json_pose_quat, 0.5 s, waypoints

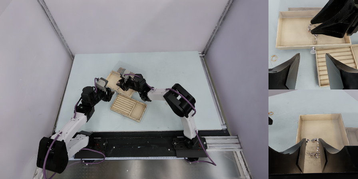R 378 132 138, 48 87 -14, 88 -48 6, 26. L 306 185 158, 81 -50 -32, -52 -85 1, 52. Camera -177 4 972, 51 2 -86, -1 -100 -3
{"right": {"position": [0.378, 0.132, 0.138], "rotation": [0.315, -0.637, -0.403, -0.577], "gripper": 0.026}, "left": {"position": [0.306, 0.185, 0.158], "rotation": [0.162, 0.783, -0.216, 0.560], "gripper": 0.052}}

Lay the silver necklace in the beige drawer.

{"right": {"position": [0.400, 0.162, 0.132], "rotation": [0.302, -0.639, -0.407, -0.578], "gripper": 0.002}, "left": {"position": [0.306, 0.184, 0.158]}}
